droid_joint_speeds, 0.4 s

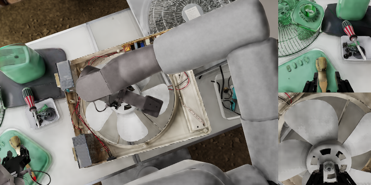R joints 110 3 -123 -95 -9 -51 57, 326 -12 165, 4 -17 -98, -71 68 -15, 24. L joints 69 51 -22 -133 -60 17 26, 291 382 93, 72 7 -69, 9 -100 0, 37. Camera 151 -1 1017, 19 -7 -98, -36 -93 0

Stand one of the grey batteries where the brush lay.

[-0.24, 0.09, 0.26, 0.03, -0.62, -0.67, -0.19, 1.00, -0.03, -0.05, 0.00, 0.00, 0.02, 0.04, -0.02, 0.46]
